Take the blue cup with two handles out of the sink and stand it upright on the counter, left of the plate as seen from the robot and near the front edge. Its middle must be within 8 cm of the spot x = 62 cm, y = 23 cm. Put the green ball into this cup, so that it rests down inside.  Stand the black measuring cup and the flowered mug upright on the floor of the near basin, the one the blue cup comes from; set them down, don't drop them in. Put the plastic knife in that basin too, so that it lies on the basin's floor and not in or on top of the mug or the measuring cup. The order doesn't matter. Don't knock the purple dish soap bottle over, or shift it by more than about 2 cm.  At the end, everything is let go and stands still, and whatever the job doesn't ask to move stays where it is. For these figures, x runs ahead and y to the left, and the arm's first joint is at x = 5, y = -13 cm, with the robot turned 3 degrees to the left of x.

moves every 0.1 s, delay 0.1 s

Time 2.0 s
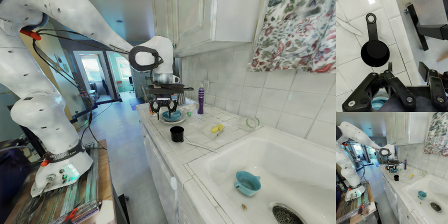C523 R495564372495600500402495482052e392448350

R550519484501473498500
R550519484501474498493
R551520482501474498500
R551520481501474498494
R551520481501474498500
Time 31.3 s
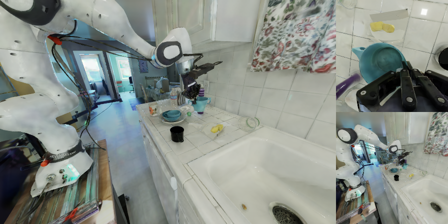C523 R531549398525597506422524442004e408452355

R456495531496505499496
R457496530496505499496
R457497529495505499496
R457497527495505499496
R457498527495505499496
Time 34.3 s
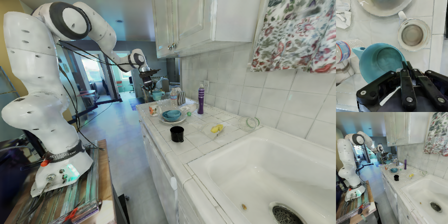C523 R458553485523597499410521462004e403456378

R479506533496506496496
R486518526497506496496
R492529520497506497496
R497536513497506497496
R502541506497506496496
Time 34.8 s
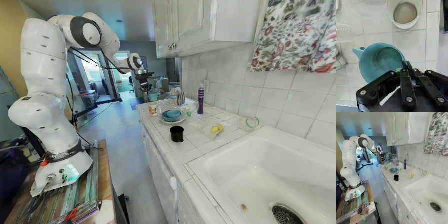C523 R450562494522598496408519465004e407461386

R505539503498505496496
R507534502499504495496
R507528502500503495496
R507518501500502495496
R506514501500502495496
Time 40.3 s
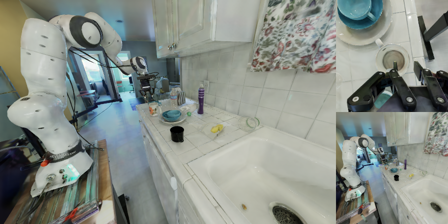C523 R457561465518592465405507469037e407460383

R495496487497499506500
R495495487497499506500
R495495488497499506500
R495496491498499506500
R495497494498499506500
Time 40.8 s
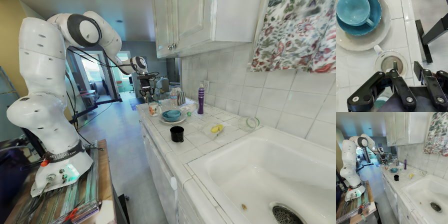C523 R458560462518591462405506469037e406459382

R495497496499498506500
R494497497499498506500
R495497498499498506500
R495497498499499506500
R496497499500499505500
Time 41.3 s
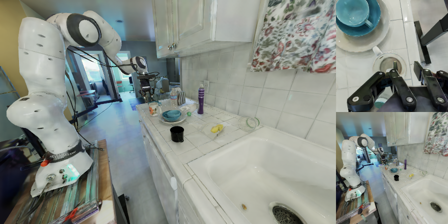C523 R457560460515591461405502468037e406459382

R498497500500499503500
R499498502
R500499502
R500499503
R500500503
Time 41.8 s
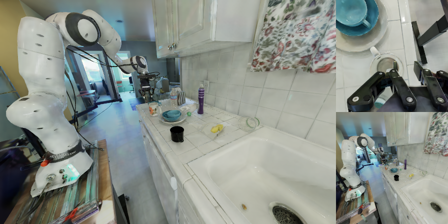C523 R456560460514591462405500467037e406459381

R500500502
R500501502
R500502501
R500502501
R500502501
R500502501
R500502501
R501502501
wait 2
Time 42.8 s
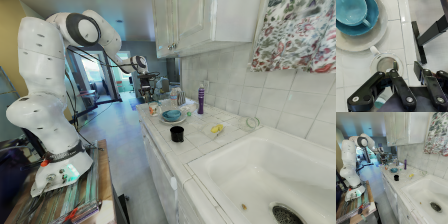C523 R456560461513591462405500467037e406459382

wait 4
R499512500
R499525501
R498536501
R498542502
R500539503
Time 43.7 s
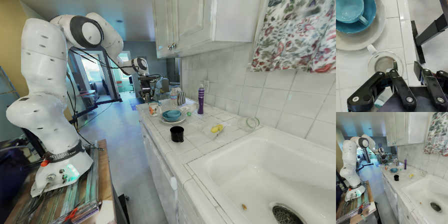C523 R455568461510591460405497468037e409461383

R502533502501500497500
R503522502502500496500
R504513501502499496500
R504506501502499496500
R504502500501499496500
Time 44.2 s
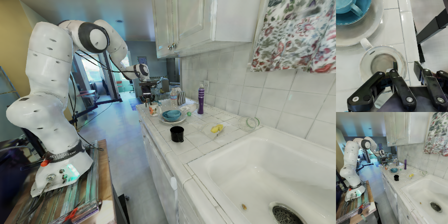C523 R455574461509591460405496469037e412464385

R504501499501499495463
R504501499501499495463
R504501499501499495467
R504501499501499496476
R504501499501499496485
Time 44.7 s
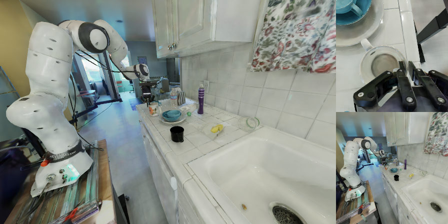C523 R455574461510591461405497469009e412463385

R503501499501499496491
R503501499501499496491
R502501498501499497491
R502501498
R502501498
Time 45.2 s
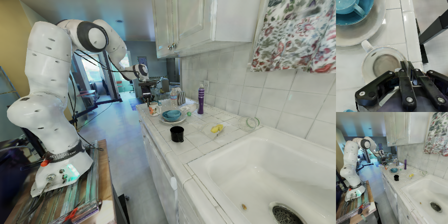C523 R455574462513591461405500468009e411463385

R502501498
R501501498
R501494498
R501486498
R500473498
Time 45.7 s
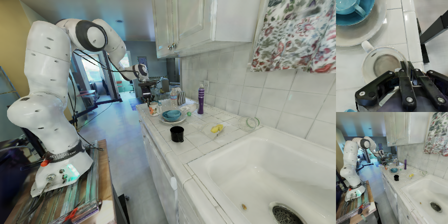C523 R456574461514591462405501468009e410462384

R499459499
R498448499
R496440499499499502491
R494438499499498504491
R492438499499497505491
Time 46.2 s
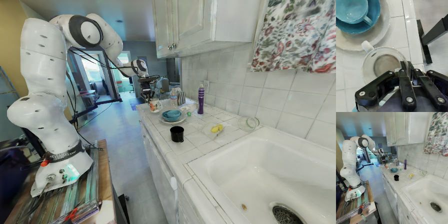C523 R458560461518591463406505468009e406458381

R496443493499497506491
R499447488499497506491
R504458481499497506491
R506468478499497506491
R506477477499497506491
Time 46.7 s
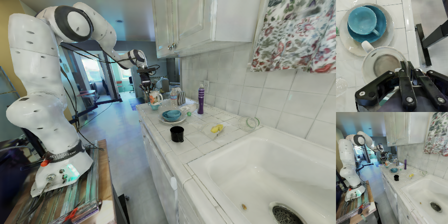C523 R462547456519591463406506465009e401455377

R500484482499498506491
R497488484499498506491
R496490487499498506491
R496491488500498505491
R496491489500498505491
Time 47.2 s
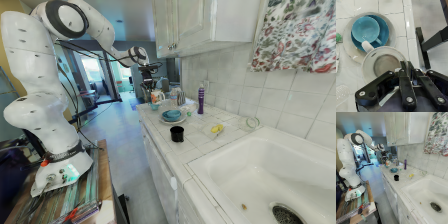C523 R465546451518591462407504465009e400454375

R497491490501498505491
R497490491501498505491
R498491492501498505491
R497491495502498504491
R495492498502498504491
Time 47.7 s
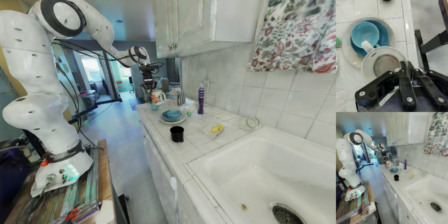C523 R467545447518590461407503465009e399453374

R494492500502498504491
R493491501502497504491
R493491502502498504491
R493491502502498504491
R495492501502498504491
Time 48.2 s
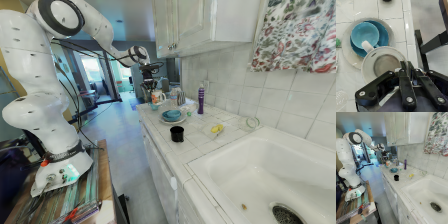C523 R466544447517591462407502463009e398452373

R496494501501499503491
R497497501
R498500501
R498501501
hold
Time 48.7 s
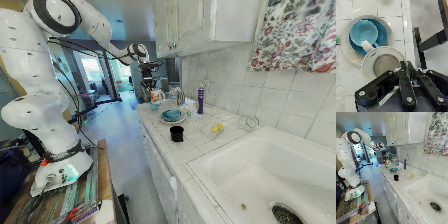C523 R465543447516592463407501462009e397452372

hold
hold
hold
hold
hold
R509500489500499500491
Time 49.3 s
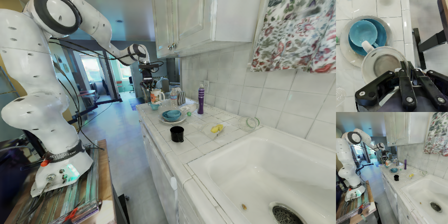C523 R465543447515592463407500463009e397452372

R518499477
R524499469
R528498461500498499491
R529498458501497498491
R528497458502496497491
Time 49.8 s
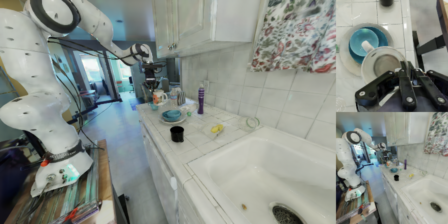C523 R473544437513591461407497463009e397451370

R528497457502495497491
R527496456502495497491
R527496457502496497491
R527497457502496497491
R527497458502496497491
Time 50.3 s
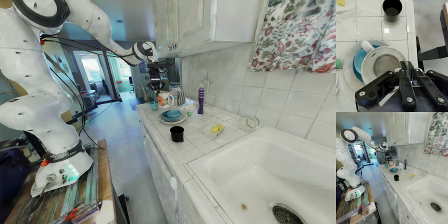C523 R484543420513591462408497460009e394449365

R527498458502495497491
R528498458502495496491
R529498458501495496491
R529498458501495496491
R529498458501495496491
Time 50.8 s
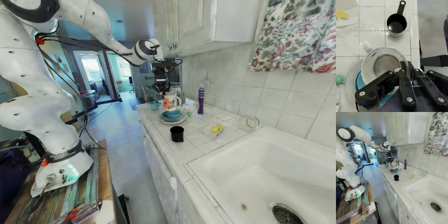C523 R493544407514592463409497458009e393449362

R531499457500495496491
R531499457500494495491
R531499457500494495491
R531500458500494495491
R530500458499494496491
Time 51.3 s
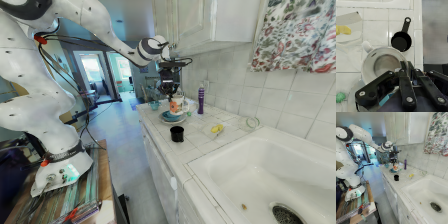C523 R505545390515592465411498455009e394448359

R530501458499494496491
R531502459499494496491
R532504460499495496491
R534506461500495497491
R535507461500495497491
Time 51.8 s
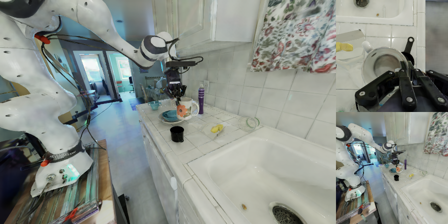C523 R513546376517592465412498453009e396449357

R536507462500494497491
R537507462499494497491
R539506463499494497491
R539506463499495497491
R541507463499495497491
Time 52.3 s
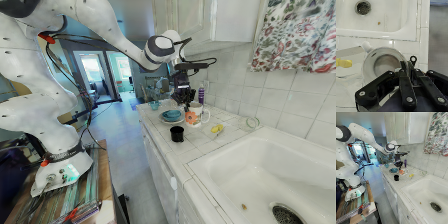C523 R522549361518592466413498450009e401450354

R541508463499495497491
R541508463499494497491
R541509463499494497491
R541510463499494497491
R541510463499495497491
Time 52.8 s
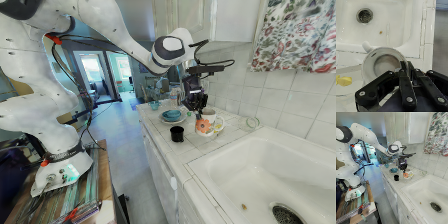C523 R533552345519592467415499448009e409453351

R541511462499495497491
R542511462499495497491
R542512462498495497491
R542512462498494497491
R542513462498494497491
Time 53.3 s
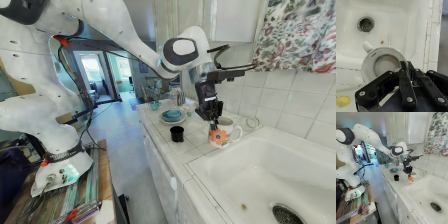C523 R542556331520593468416499446009e417457347

R542513463498494497491
R542513462498495497491e531522493
R542513462499495497491e532524493
R541513464499495498491
R541514466500495498491
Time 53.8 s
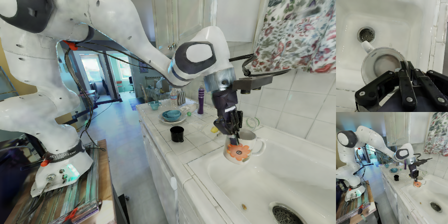C523 R552561315521592467418499443009e425463343

R542514467500495498491
R543515466500495497491
R543516464500495497491
R543517464500495497491
R542517464500495497491
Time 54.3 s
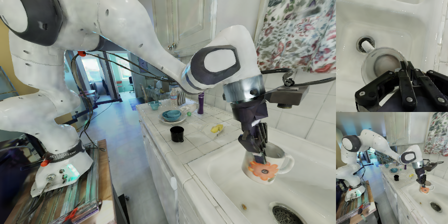C523 R563566300522592468420499440009e435473337

R541522467500495497491
R541526469500495498491
R540530471500495498491
R536537476500495498491
R532543480500495498491
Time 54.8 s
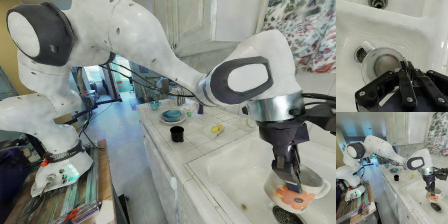C523 R572573288523592469422499438009e442484332

R529545485500495498491
R526548491500495497491
R523550496500495497491
R520551500500495497491
R517551502500495497491
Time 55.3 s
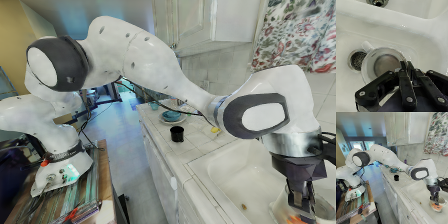C523 R576591283523593470424498435009e448498328

R515551503499495497491
R513550503499495497491
R512550503498495497491
R512546502498495497491
R512541502497495497491
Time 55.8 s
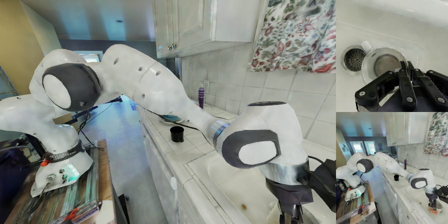C523 R577609283524593472425500434009e452509326

R511534501497496497491
R511524501497496497491
R511519501497496497491
R510516501497496497491
R510515501497497497491
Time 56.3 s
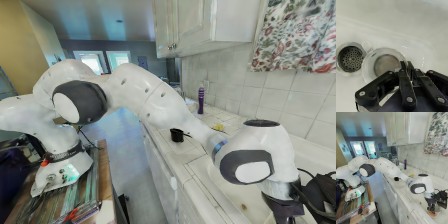C523 R577619283525593473426501433009e453517326

R509515502497497498491
R509514502497497498491
R508512502497497498491
R508511503497497498491
R508512503496497498491
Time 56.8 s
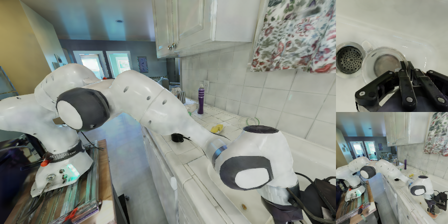C523 R578622283525593473426501433009e453520326

R507510503496497498491
R507508503496497498491
R508506503496497498491
R508504504497497498491
R508503504497497498491
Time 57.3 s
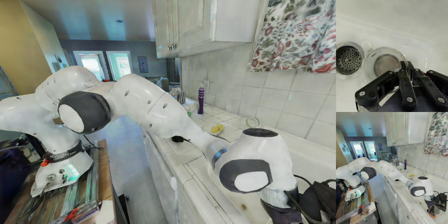C523 R578624283525593473426501433009e453522326

R507503504497497498491
R506504504497497498491
R504503503497497499491
R502502501
hold
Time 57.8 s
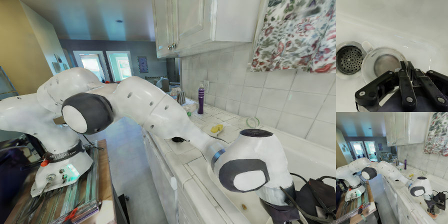C523 R579625284528592471428500431009e454523327

R500498498
R500498498
hold
hold
hold
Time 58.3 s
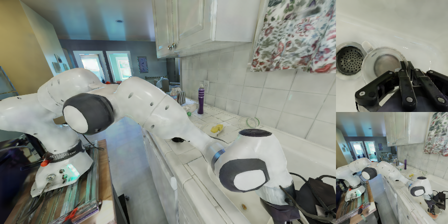C523 R580624283528591471428500431009e454523327

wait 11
R499500501501501500523
R499500501501501500523
R499500501500501500522
R499501501500500500513
R498501501500500500505
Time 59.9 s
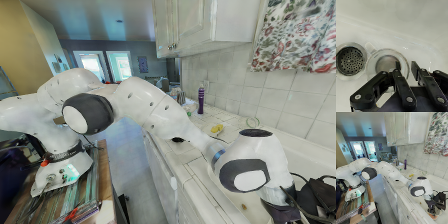C523 R580624283528591471428500431032e454523327

R498501501
R498501501
R498501501
R498501501
R498501501
R498501501
hold
R499489500
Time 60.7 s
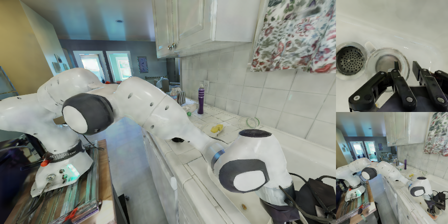C523 R580625284528591471428500431032e454522327

R500478500
R499464499501502501500
R498455500502503502500
R491454506503505504500
R483457513505507505500
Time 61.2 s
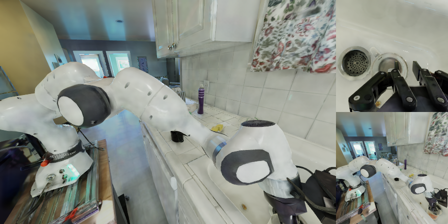C523 R581613283529591470427501432032e453515327

R474465523506508506500
R467472530507509506500
R462476534508509506500
R459477536508509506500
R458477536508509506500
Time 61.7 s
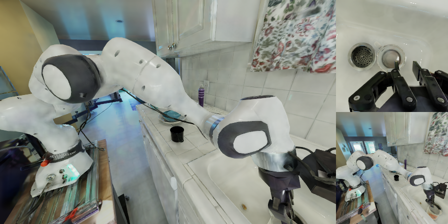C523 R573601293524594474421503439032e449498330

R458475536508510506500
R459474536508510506500
R460474536508510506500
R461474535508510505500
R462474535508510505500
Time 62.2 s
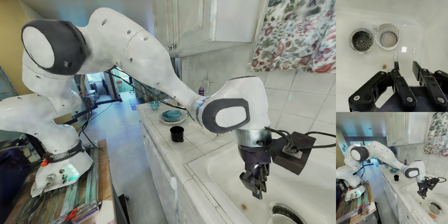C523 R563593305518596478415504447032e443484334

R462475535508510505500
R463475535507510505500
R464475535507510504500
R465476536508510504500
R465477536508510503500
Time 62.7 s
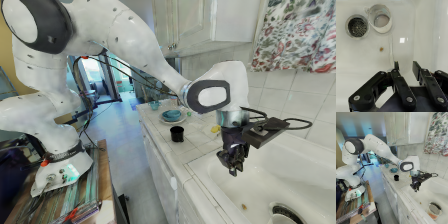C523 R549585318512598484409504458032e433471338

R466478536508510503500
R466479536508509503500
R466479537508509503500
R467480537508509503500
R468480537508510502500
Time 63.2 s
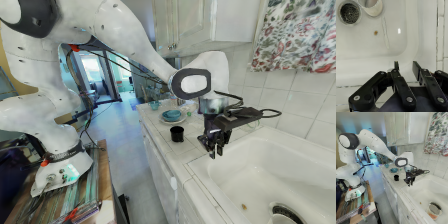C523 R538580330508599490406504466032e425463342

R469481538508510502500
R469481538508510502500
R469482539508509502500
R470483539509509502500
R470484539509509501500
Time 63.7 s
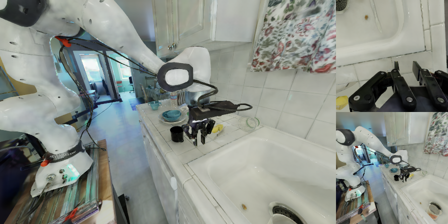C523 R525576343505600496403504477032e416456345

R471484539509510501500
R472485539508510500500
R473485540508509500500
R475486541508509499500
R477486541509509498500
